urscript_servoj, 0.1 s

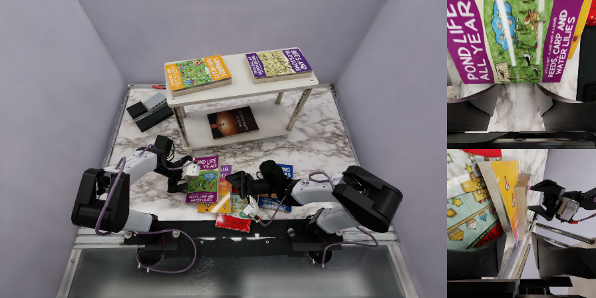R joints 47 86 18 35 -36 -111, 180 2 65, 1 90 -43, 3 43 90, 61. L joints -10 84 38 -40 41 81, 202 186 24, -6 -66 -75, -100 6 3, 80. Camera -110 43 851, 49 -1 -87, -1 -100 0
servoj([0.8218, 1.4935, 0.3157, 0.6154, -0.6337, -1.9304]) # right
rq_move(76) # right
servoj([-0.1811, 1.4587, 0.6695, -0.6916, 0.7223, 1.4096]) # left
rq_move(20) # left

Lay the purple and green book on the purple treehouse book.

servoj([0.8235, 1.4886, 0.3384, 0.6131, -0.5999, -1.9312]) # right
rq_move(74) # right
servoj([-0.2838, 1.4162, 0.6660, -0.6019, 0.6974, 1.2417]) # left
